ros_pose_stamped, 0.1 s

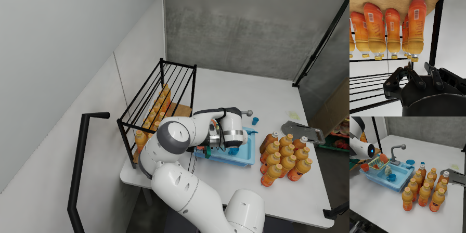R 414 246 313, -10 99 -13, -99 -10 -1, 52. Camera -149 173 1152, 65 9 -76, 13 -99 0
pose: {position: {x: 0.4139, y: 0.2457, z: 0.3129}, orientation: {x: -0.560, y: 0.501, z: 0.487, w: 0.445}}
gripper: {position: 0.0515}

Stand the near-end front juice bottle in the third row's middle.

pose: {position: {x: 0.4130, y: 0.2831, z: 0.3079}, orientation: {x: -0.562, y: 0.504, z: 0.488, w: 0.437}}
gripper: {position: 0.0518}
